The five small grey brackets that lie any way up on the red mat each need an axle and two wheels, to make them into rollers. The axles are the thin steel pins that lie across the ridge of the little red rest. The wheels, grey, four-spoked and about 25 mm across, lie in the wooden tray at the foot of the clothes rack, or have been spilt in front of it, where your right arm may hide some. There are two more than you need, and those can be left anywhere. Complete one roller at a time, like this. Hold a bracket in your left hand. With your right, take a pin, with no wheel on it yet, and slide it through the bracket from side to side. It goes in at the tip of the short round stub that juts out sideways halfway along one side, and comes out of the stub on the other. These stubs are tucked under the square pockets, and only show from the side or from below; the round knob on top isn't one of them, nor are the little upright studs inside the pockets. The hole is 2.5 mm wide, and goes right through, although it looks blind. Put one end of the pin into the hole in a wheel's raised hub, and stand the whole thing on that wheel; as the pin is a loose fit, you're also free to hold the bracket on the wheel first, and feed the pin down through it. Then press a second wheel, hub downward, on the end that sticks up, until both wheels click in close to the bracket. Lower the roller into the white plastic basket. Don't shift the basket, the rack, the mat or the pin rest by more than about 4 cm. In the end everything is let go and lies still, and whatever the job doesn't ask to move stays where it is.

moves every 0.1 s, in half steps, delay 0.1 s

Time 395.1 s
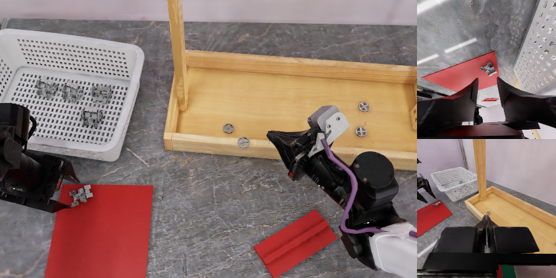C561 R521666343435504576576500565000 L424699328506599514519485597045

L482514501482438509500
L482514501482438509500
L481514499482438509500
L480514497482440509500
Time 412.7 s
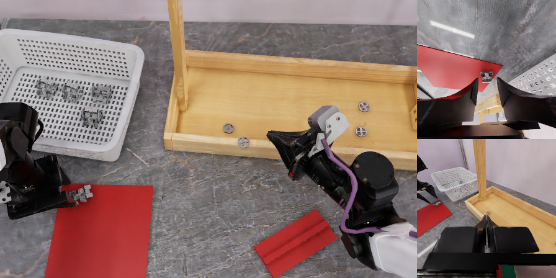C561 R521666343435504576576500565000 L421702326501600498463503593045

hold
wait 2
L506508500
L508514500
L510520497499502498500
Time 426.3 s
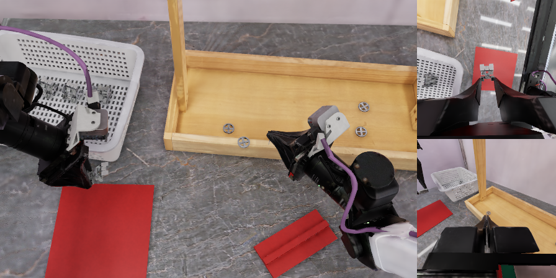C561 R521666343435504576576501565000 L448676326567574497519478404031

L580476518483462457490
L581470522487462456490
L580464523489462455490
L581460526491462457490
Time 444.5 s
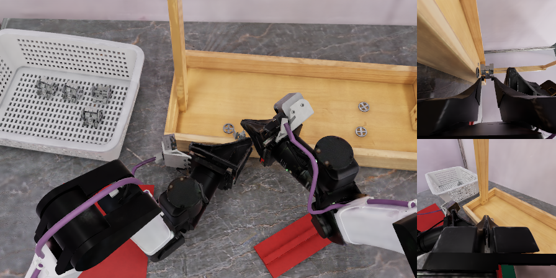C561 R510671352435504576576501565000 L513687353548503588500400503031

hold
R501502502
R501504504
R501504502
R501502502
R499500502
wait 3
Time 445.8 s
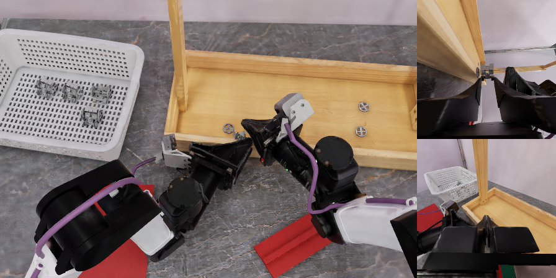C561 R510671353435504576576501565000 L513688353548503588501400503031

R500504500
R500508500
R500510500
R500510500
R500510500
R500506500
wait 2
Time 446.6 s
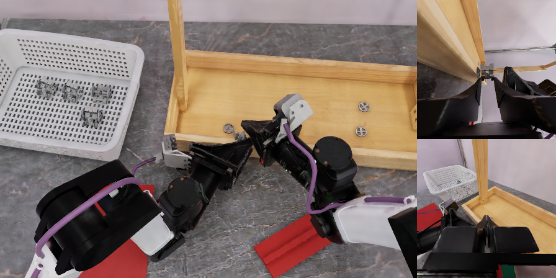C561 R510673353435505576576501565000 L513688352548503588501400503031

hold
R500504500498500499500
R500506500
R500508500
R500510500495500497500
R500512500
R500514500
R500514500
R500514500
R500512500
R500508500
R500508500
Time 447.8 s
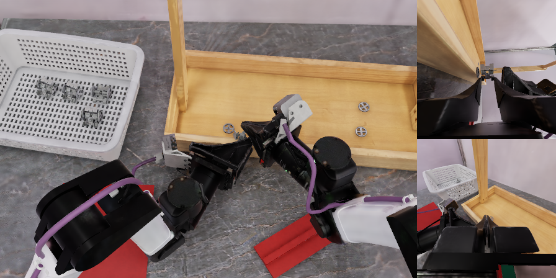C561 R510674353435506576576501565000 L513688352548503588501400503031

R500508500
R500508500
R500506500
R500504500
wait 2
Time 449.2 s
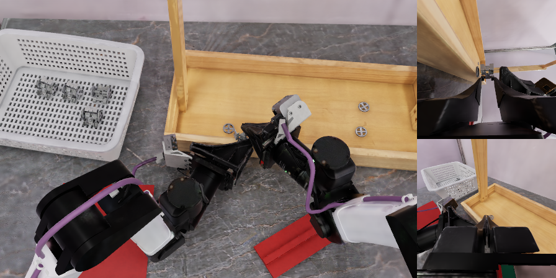C561 R510675353435508576576502565000 L513688352548503587501400503031

R500504500
R500504500500500500514
R500504500500500500510
R500504500500500500508
hold
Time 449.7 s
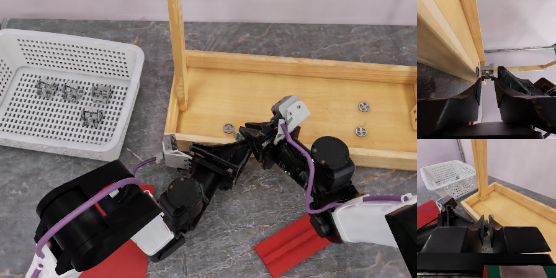C561 R510676353435510576576502565011 L513688352548503588501400503031

R500492500
R500490500
R500490500
R500492500
R508486491
R514482483
R522478475
R524470468
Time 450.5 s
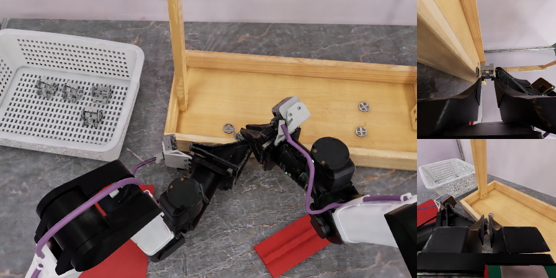C561 R511677352436511576576503564010 L513688352548503588501400503031

R543476483493504496500
R562494498476510490500
R580516510463516486507
R584530515453518482507
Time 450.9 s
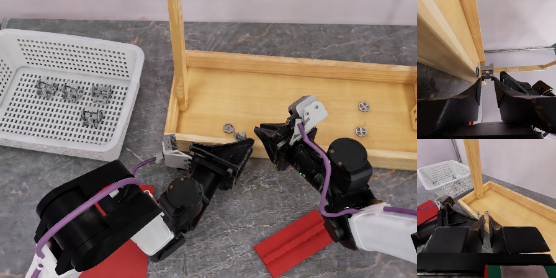C561 R519674352440513579580503560011 L513688352548503588501400503031

R579534514451516481509
R578538510448516480500
R581540506446516480506
R582540501447516482500
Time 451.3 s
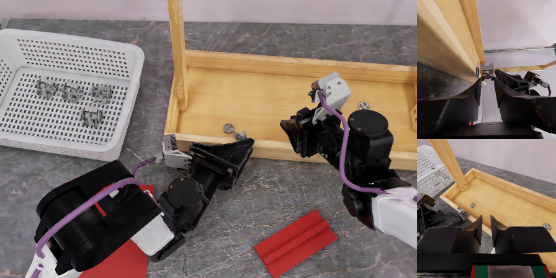C561 R533677358452533581587507549020 L513688352548503588501400503031

R584536501447516482507
R585540500446518480505
R585548500444518481507
R587558498442520479500
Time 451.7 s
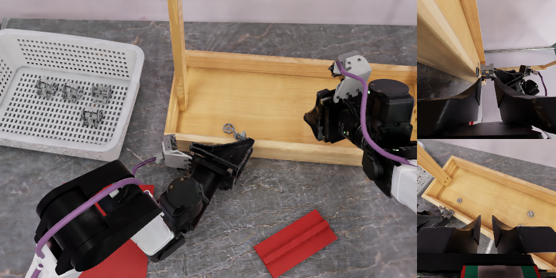C561 R547678364464554576592510537028 L513688352548503588501400503031

R590560493440520480506
R590554493442522479500
R589548491442522479507
R586546489444520481505
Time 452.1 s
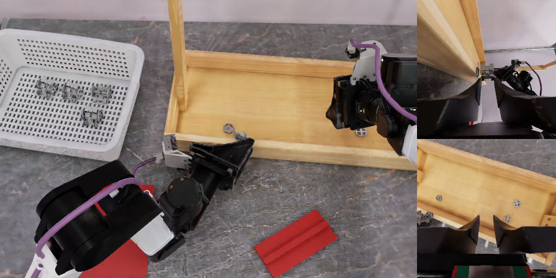C561 R561684369479573565597508523035 L513688352548503588501400503031

R561538480456514486500
R550544473456514486500
R541546469459512487500
R541540482463512488500
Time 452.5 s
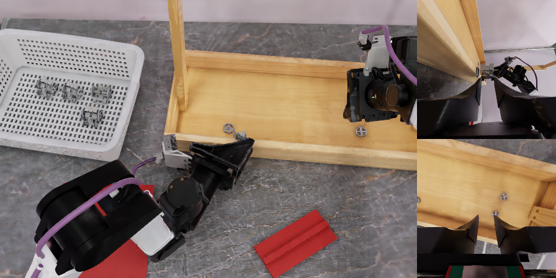C561 R569689370487583554599506515038 L513688352548503588501400503031

R532532480470510490500
R526530476475508493500
R516526477481506493500
R512524484484504496500
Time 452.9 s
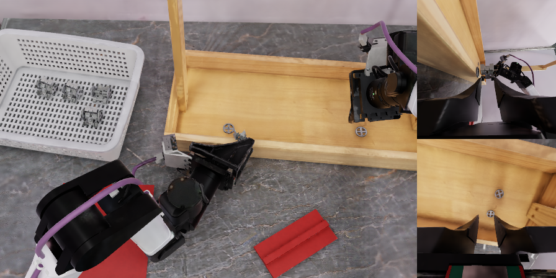C561 R573694371493589545599503510038 L513688352548503588501400503031

R511524486486504496500
R511522488487504498500
R511520488489504497500
R512518490489504497500
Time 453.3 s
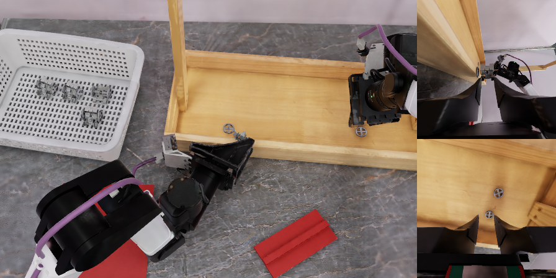C561 R574698370494591541600502509038 L513687352548503588501400503031

R512516490489504497500
R507510490491504496500
R505506488491504498500
R504502486491504498500
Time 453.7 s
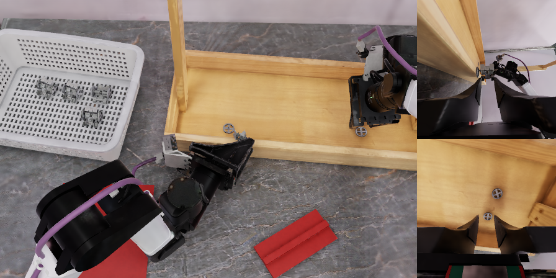C561 R575700371496592540600501508038 L513687352548503588501400503031

R502502487492502500500
R502502487492502500500
R502502487494502500500
R503502489494502500500
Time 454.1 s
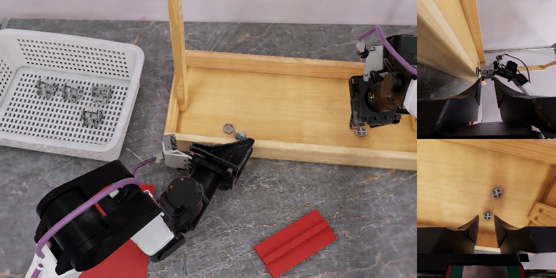C561 R575700370496592539600501508038 L513687352548503588501400503031

R502502491
R502502493
hold
hold
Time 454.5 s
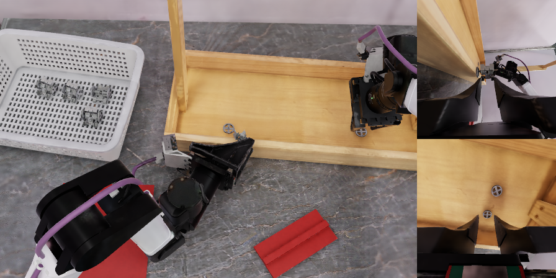C561 R576701369496593537600501508038 L513687352548503588501400503031

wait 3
R501506502 L502502499
R501512502 L503504497
R501516502 L503506497
R501520502 L502506499
R503522503 L502506499
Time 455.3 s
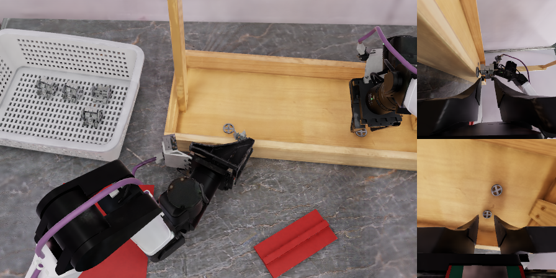C561 R576701369496593536600501508038 L513687352548503588501400503031

R503524503 L504506499
R502522501 L504506499
R500520500 L502506499
R499516498 L501508498
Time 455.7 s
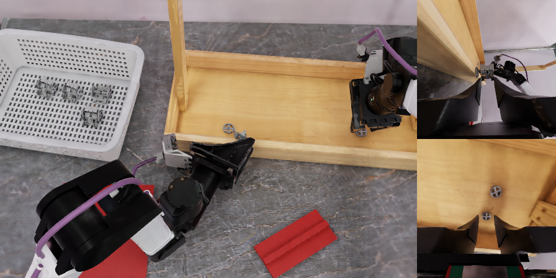C561 R576703369496593537600501507038 L513687352548502588500400502031

R499514498 L501510498
R498512499 L501510498
R499514496 L501510498
R499512496 L500506500
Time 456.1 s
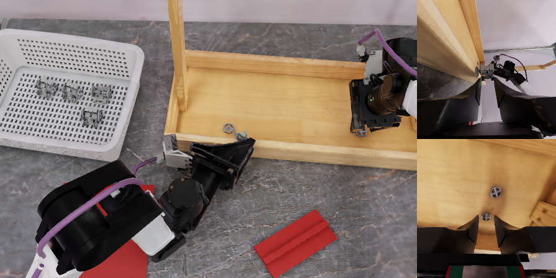C561 R576703369496593537600501507038 L513687352548502588500400502031

R499508498
hold
R499498504
R499498504
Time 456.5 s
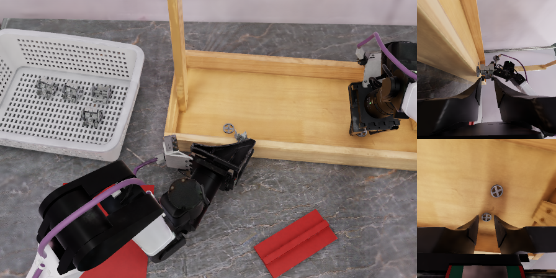C561 R576705369496593536600501507038 L513688352548502588500400503031

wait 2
R499498504
R499500504502500499461
R498502501500500500461
R499502496498500501476
R499502496498500501477
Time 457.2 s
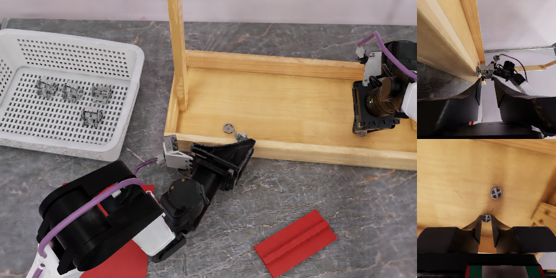C561 R576705370497593538600501507024 L513688352548502588500400503031

R498502494498500501477 L500502500
R499502496
R498490494 L500502500
R499480496 L498504501
R499466496
R499454496
R506426507
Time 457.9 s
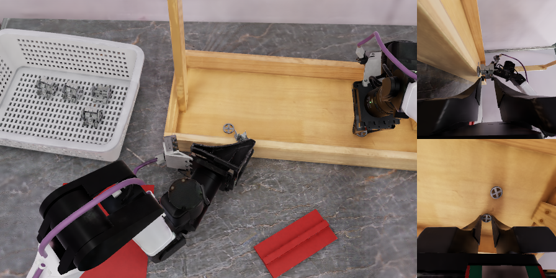C561 R576705369496593537600501507024 L513688352548503588501400503031

R514402521
R514410521
R487426504
R454448478
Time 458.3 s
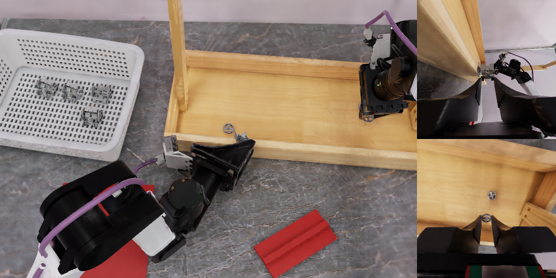C561 R578694373497592539600501506024 L513688352548503588501400503031

R440452472494498500490
R420440477
R409430481
R407420481508502500490
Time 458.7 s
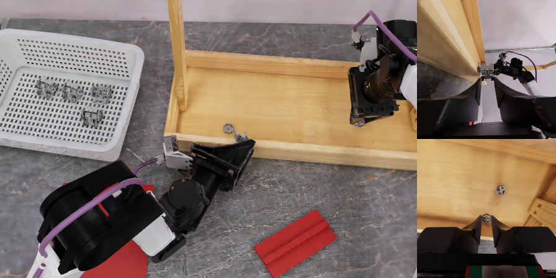C561 R570694370496594533600501508024 L513688352548503588501400503031

R431422485510504499490
R433424484510506499490
R432428480508506498490
R420430477506506498490
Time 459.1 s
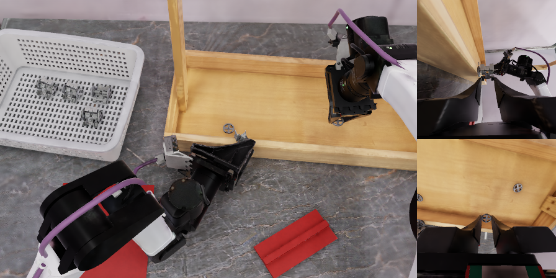C561 R558690368496594534600501509024 L513688352548503588501400503031

R430430483508504500490
R429424485511504501490
R431422485511506501490 L499500498
R422416483510506499490
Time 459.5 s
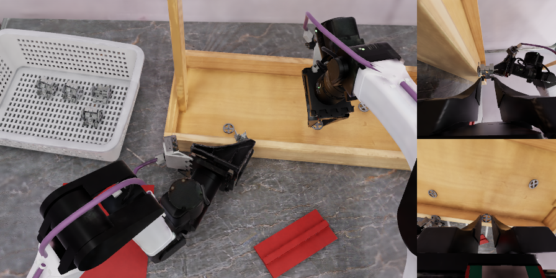C561 R547688365496595532600501509024 L513688352548503588501400503031

R431422485510504499490
R430426481510504499490
R433434478508508500490 L500502500
R426432476506508498490
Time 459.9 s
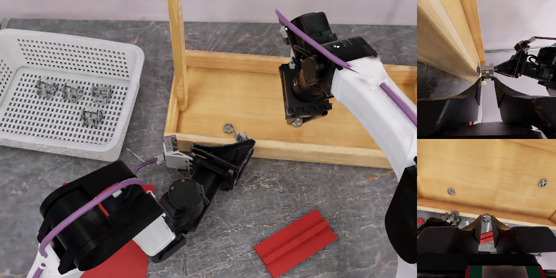C561 R535682363496594534600501509024 L513688352548502588500400503031

R436438481506506500490
R434450482506506498490
R443472477501506498490
R446480478499506496490
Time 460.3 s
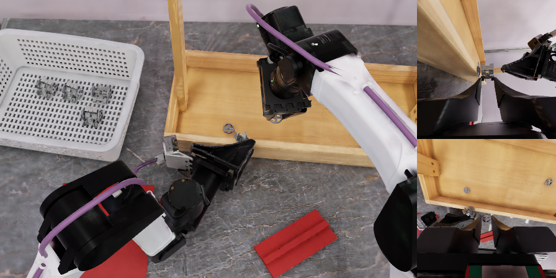C561 R524675361495593537600502509024 L513688352548502588500400503031

R446480480
R456486486
R469492488501506496490
R477498492501506496490 L500502500
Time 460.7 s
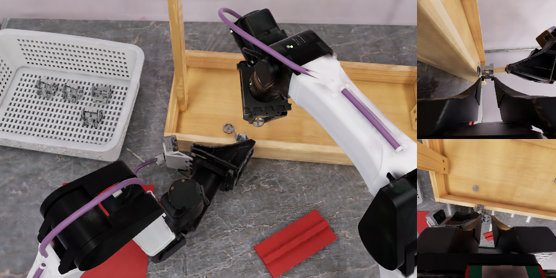C561 R516674359495593537600502509024 L513688352548503588500400503031

R479498494
R480494495
R480490495
R480490497
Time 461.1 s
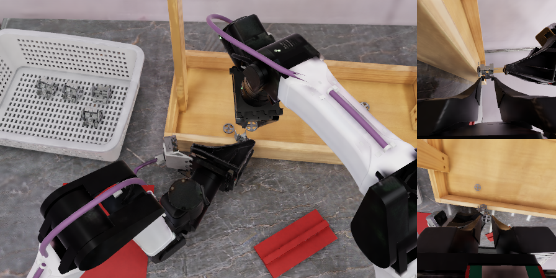C561 R513677358496593535600501507024 L513688352548503588500400503031

R480490497
R485490498
R487486500
R492482502
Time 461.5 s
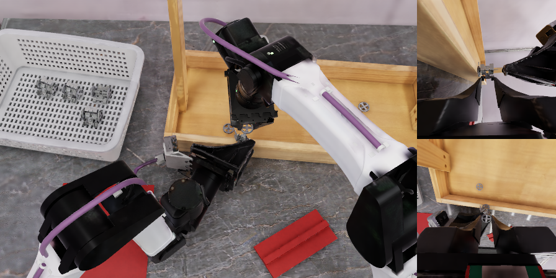C561 R511678357497594535600501507024 L513688352548502588500400503031

R492480502
R494482502
R494484500
R496486499
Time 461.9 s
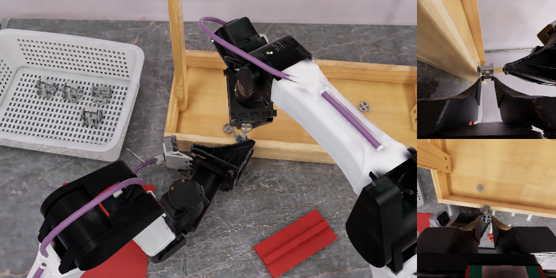C561 R510677358497593536600501507024 L513688352548502588500400503031

R497490497
R501494498
R504500499
hold
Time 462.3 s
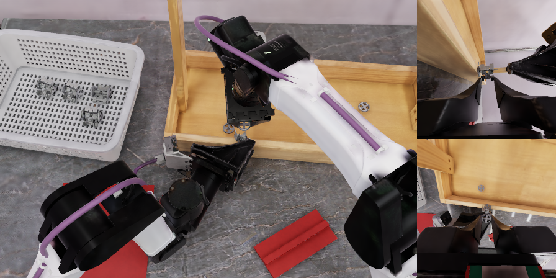C561 R510676358498593537600500506024 L513688352548502588500400503031

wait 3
R502506499
R502510501
R504514501
R504520501
R504518501
R503512503
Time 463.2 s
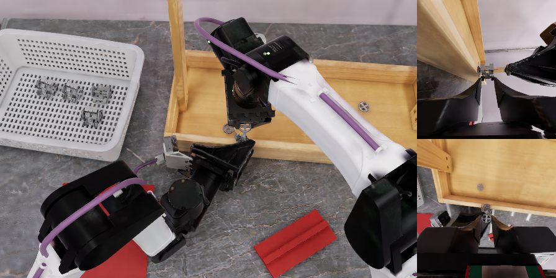C561 R510677357498593536600499506024 L513688352548502588500400503031

R502506506
R502504506
R503504503
R503504503
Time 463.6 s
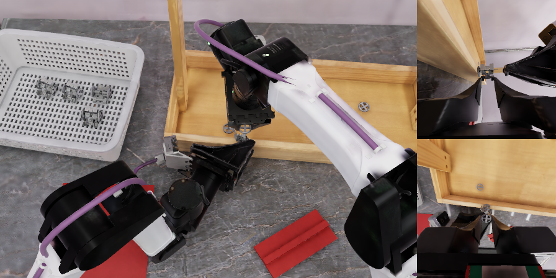C561 R510678357498593536600499506024 L513688352548502588500400503031

R503502503
R501494504
R499492502
R500492500
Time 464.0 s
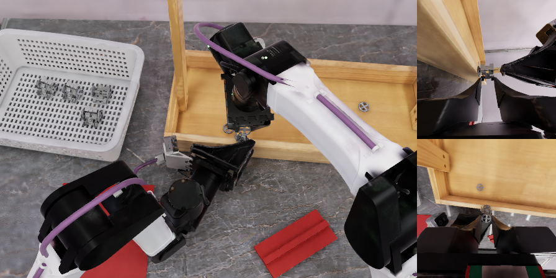C561 R510680357498593536600499506024 L513688352548502588500400503031

R500490500
R499488498
R499488498
R499490498
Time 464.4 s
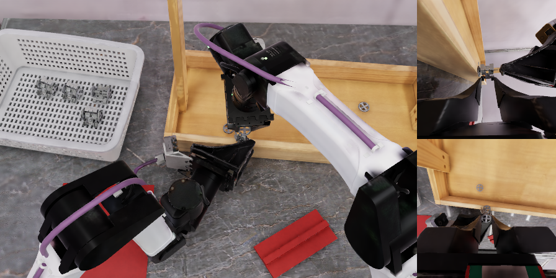C561 R510680357499593537600499506024 L513688352548502588500400503031

R499492498
R498496499
hold
R499504498
